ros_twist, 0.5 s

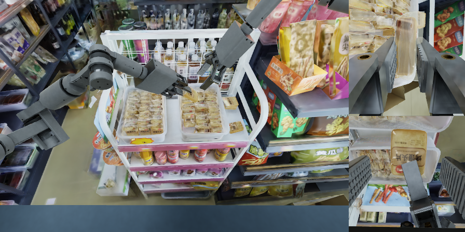R 524 -102 279, -2 50 -87, -100 -4 0, 67. L 514 -44 235, 34 -65 -68, 3 -71 70, 17. Base. Head 0 52. Camera 56 -6 666, 62 0 -79, 0 -100 0

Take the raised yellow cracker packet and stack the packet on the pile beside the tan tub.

right_twist: {linear: {x: 0.002, y: 0.008, z: -0.014}, angular: {x: 0.00, y: 0.00, z: 0.00}}
right_gripper: {position: 0.069}
left_twist: {linear: {x: 0.000, y: 0.000, z: 0.000}, angular: {x: 0.00, y: 0.00, z: 0.00}}
left_gripper: {position: 0.014}
cmd_vel: {linear: {x: 0.000, y: 0.000}, angular: {z: 0.000}}
head: {pan: 0.00, tilt: 0.00}
